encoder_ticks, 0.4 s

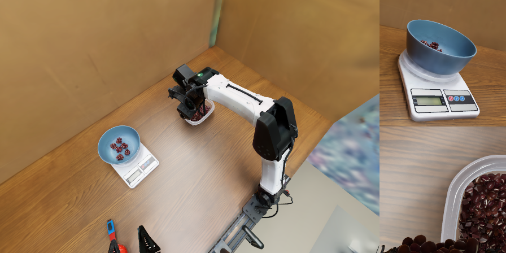R joints -1 115 100 -62 -4 -12, 447 -244 134, 26 6 -96, 21 -98 0, 39. L joints -7 1 1 -4 14 -19, 232 177 181, 93 -36 -9, -31 -88 35, 89. Camera 152 25 766, 33 -33 -88, -68 -73 1
2042,3354,3187,1345,1999,1913,39,1968,2064,2061,1997,2210,1828,89

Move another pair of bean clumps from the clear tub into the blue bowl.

2146,3352,3188,1407,2017,2018,36,1968,2064,2061,1997,2210,1828,89
